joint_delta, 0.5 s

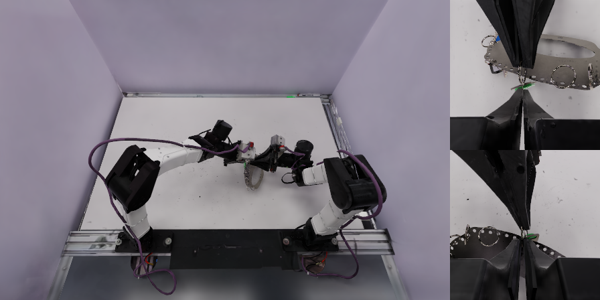R joints 7 97 26 60 -72 -8, 285 -108 110, 18 98 -7, 98 -18 -6, 2. L joints -42 107 71 -10 38 47, 293 -67 102, 0 -81 -58, -97 15 -21, 3. Camera -110 11 854, 52 -1 -86, -1 -100 0

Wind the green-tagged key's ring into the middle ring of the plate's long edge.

R500500500500500500498 L500500491528495498497
